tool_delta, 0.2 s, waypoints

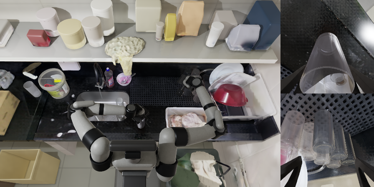R 341 1044 715, 24 89 39, -77 -6 63, 82. L -1 1111 472, 2 100 -1, -72 1 -70, 61. Camera 1235, 0 85 52, 100 0 0

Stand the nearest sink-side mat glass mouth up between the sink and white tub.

R491496522506495499501 L496501504500498499460
